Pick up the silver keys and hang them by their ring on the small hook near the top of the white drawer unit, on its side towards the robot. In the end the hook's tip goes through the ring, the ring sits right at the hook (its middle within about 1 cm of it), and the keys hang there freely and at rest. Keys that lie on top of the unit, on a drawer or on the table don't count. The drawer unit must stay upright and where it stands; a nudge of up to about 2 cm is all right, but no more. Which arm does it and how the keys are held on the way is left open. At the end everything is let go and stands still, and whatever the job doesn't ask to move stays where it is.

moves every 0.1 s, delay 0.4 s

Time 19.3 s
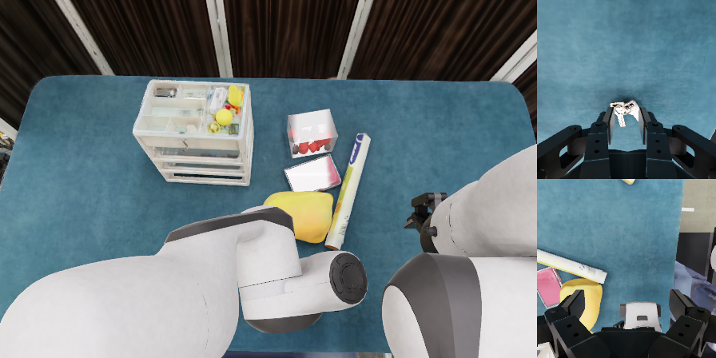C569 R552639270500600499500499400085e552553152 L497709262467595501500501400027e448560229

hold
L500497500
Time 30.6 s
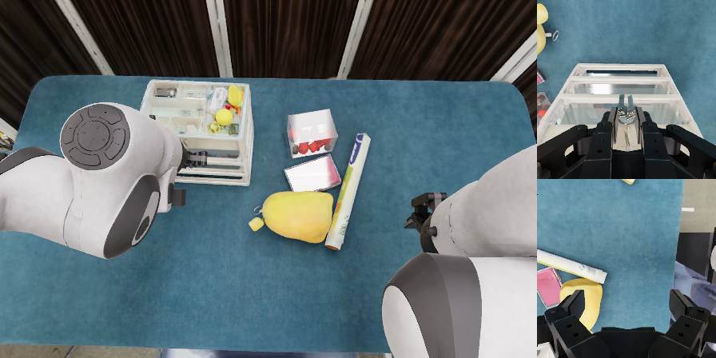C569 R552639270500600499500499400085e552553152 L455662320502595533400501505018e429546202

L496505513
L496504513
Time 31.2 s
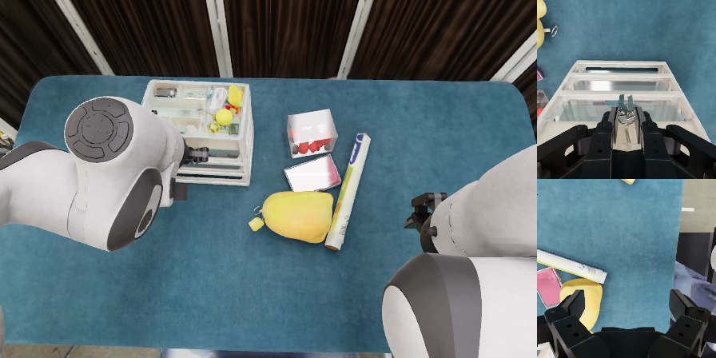C569 R552639270500600499500499400085e552553152 L455662322502595532400501505018e430547205

hold
hold
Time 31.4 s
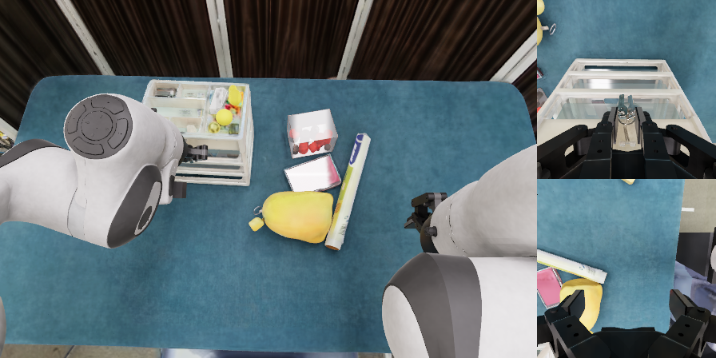C569 R552639270500600499500499400085e552553152 L455663323502595532400501505018e430547206

L501498498
L501497497
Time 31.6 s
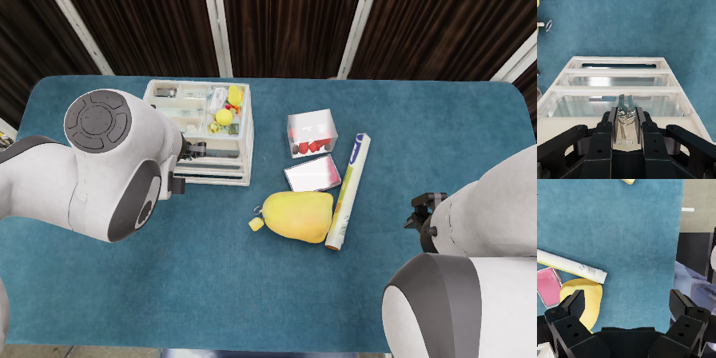C569 R552639270500600499500499400085e552553152 L454663325502595532400500505018e430547208

L501497497
L501497497
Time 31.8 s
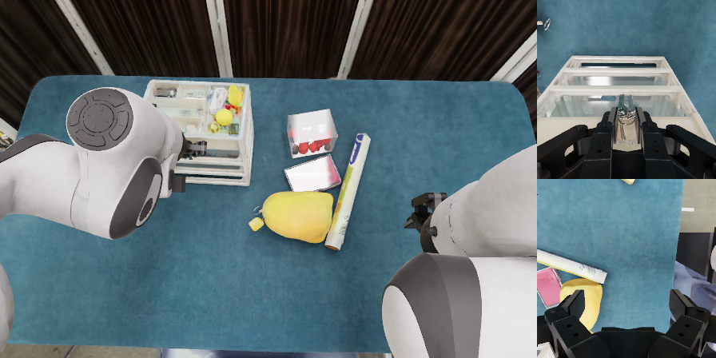C569 R552639270500600499500499400085e552553152 L454664325502595532400500505018e430548209

L501497497
L501498497
L501498497
L501498497
L501498497
L500498497
L500499497
L500499498
hold
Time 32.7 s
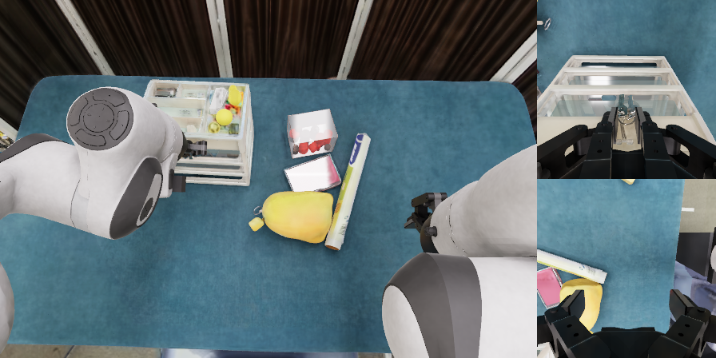C569 R552639270500600499500499400085e552553152 L454664325502595532400500505018e430548208

hold
hold
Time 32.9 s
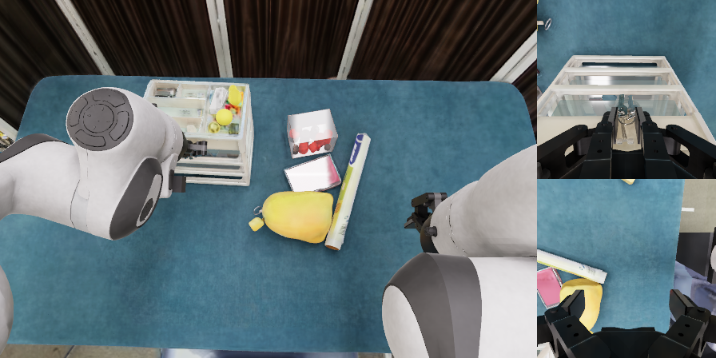C569 R552639270500600499500499400085e552553152 L454664325502595532400500505018e430548208

hold
hold
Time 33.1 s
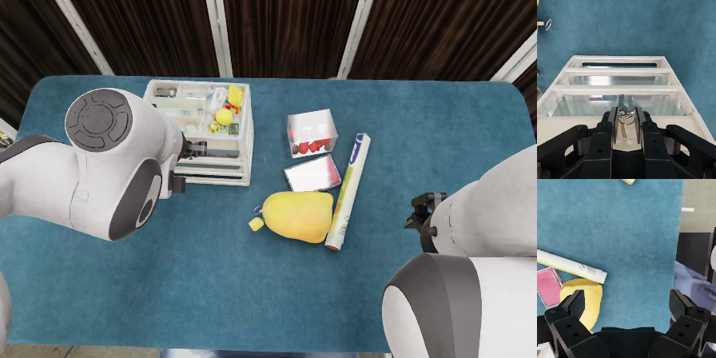C569 R552639270500600499500499400085e552553152 L454663325502595533400500505018e430547208

L500502501
L501502502
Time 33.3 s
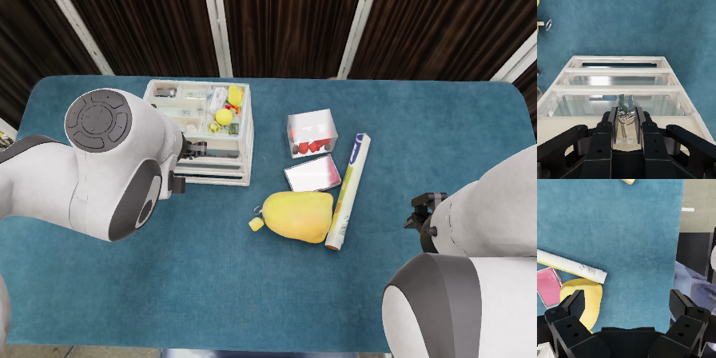C569 R552639270500600499500499400085e552553152 L454663325502595533400500505018e430547208

L501504502
L501506502
L501506502
L501506502
L501506502
L501506502
L501506503
L501505503
L501503503
L501501503
L500501503
L500501503
